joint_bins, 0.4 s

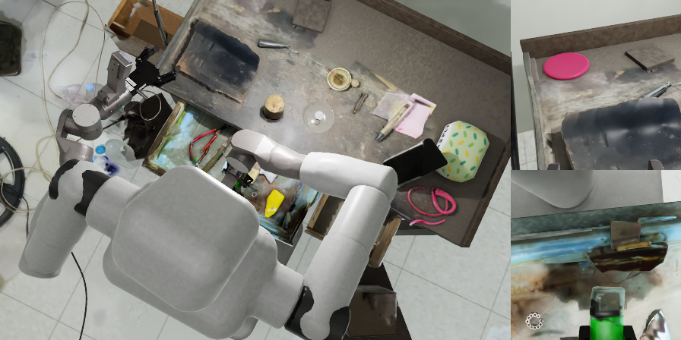R joints 68 5 -121 -88 -8 3 57, 191 45 -50, -19 3 -98, 12 99 1, 25. L joints 44 14 -28 -123 -18 10 -31, 363 338 163, 92 -25 -29, -27 -96 -2, 70. Camera 67 -79 1259, 14 7 -99, 47 -88 0

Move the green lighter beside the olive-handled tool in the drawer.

112 125 132 145 115 120 131 136 128 128 128 128 128 128 128 255
